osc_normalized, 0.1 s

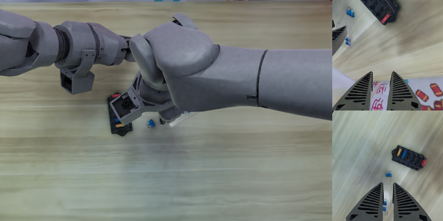R 221 -156 55, 0 2 -100, 94 34 0, 26. L 375 -146 95, 24 -62 -74, 74 62 -28, 50. Base. Camera 35 -121 786, 25 -7 -96, -19 -98 2

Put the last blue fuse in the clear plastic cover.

[-0.013, 0.031, -0.022, 0.000, 0.003, 0.006, 0.57, 0.000, 0.000, 0.000, 0.000, 0.000, 0.000, 0.13, 0.000, 0.000, 0.000]
